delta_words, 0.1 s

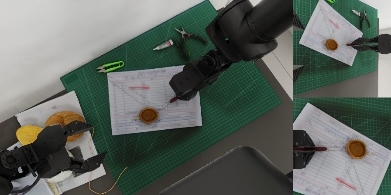R 111 865 228, -25 96 -15, -54 0 84, 8. L -134 755 69, 56 77 32, 49 0 -87, 73. Camera 909, 0 97 24, 100 0 0

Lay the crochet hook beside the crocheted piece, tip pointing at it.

R left 6 down 7 near 2 tipaway 0 close 8 L right 0 tipaway 0 open 1
